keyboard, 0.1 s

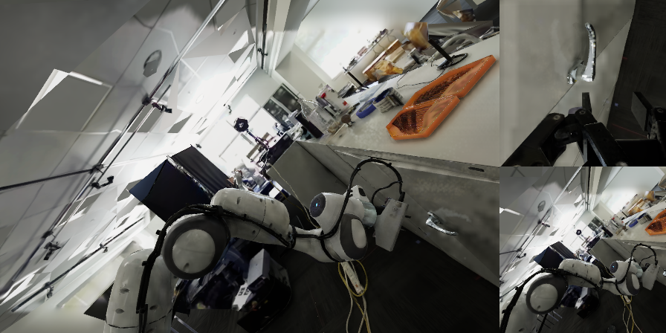R 135 553 632, 42 87 26, -90 43 -1, 46. Camera 344, -9 8 99, 66 76 0

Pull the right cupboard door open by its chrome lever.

> d2 f2 w1
